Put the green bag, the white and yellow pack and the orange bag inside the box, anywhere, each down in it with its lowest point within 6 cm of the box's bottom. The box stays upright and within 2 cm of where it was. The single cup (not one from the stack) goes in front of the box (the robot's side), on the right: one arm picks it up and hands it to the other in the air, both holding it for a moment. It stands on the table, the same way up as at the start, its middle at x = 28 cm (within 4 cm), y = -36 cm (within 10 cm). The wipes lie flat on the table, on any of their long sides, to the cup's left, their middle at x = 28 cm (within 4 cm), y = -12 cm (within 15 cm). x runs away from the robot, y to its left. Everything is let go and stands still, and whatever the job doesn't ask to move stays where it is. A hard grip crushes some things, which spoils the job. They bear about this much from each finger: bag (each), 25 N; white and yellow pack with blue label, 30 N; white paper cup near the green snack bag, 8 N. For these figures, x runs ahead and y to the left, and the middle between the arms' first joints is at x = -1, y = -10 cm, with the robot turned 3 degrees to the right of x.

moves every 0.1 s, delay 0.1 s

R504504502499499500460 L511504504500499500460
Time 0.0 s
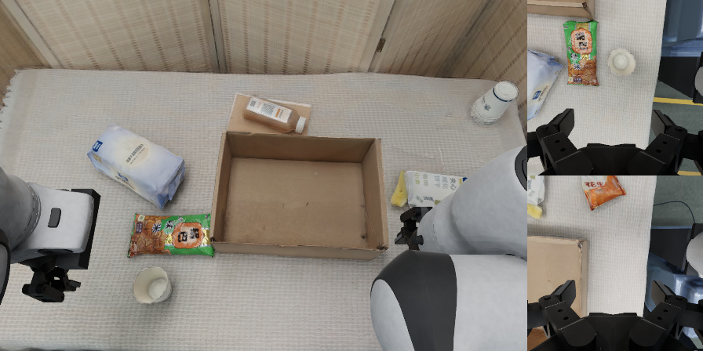C565 R555646276499600496501496400085e554559161 L430643283499600501500501400085e428559164

R508508503498498500460 L522508507500498500460
R517516506496495501460 L544517515500495500460
R525523510494493501460 L562524522500493500460
R532530513493492500460 L575530527500492500460
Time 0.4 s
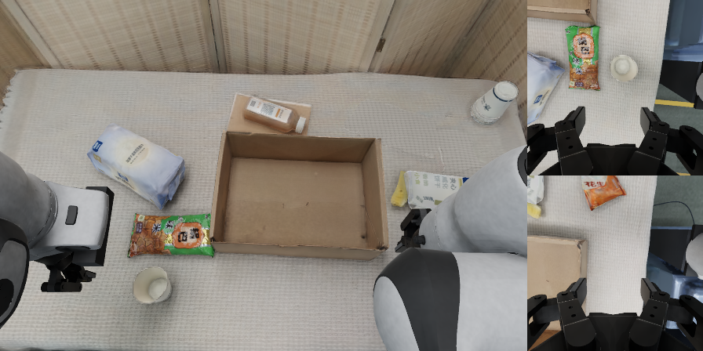C565 R556647277498600495502495400057e555558162 L436645285499600502502502400057e429558166

R535533515492491500460 L581534529499491500460
R536534517491490500460 L583535530499491499460
R536533519491490500468 L583534530499490499468
R538532521490489499478 L584534525500490498478
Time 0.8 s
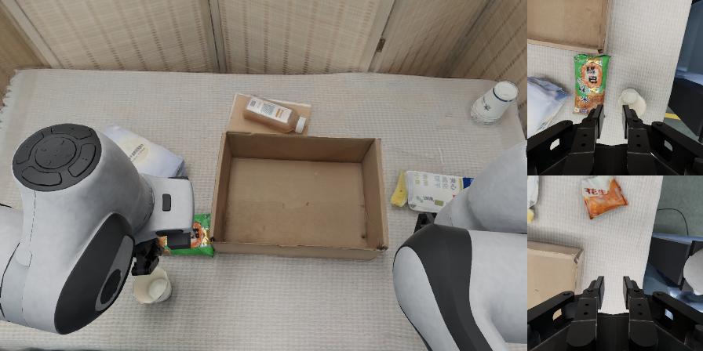C565 R565656279498599489510490401018e556554172 L459653291498600503509503400018e431553179

R541532523490489499487 L585534520502489498488
R544532525490488499500 L586534509505489498500
R547533527490488499500 L586534499507489498500
R550533529490488499500 L583533487510489499500
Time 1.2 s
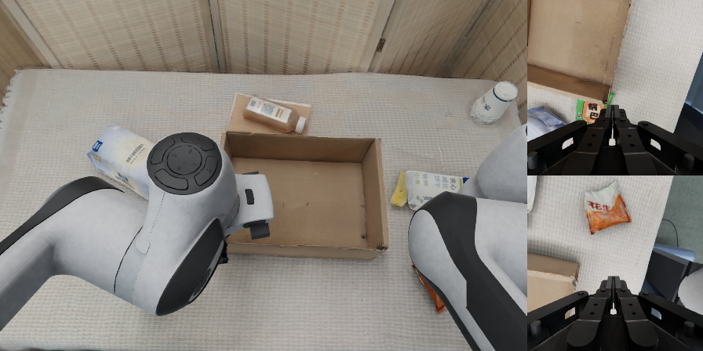C565 R575664283499598482519482404001e557551187 L484663295499600507518507402002e436551194

R552532530490489499500 L580531478513489500500
R553532531490489498499 L578530472514489501499
R554532532490488498499 L576529468515489501499
R554532532490488498499 L574529468515489500499
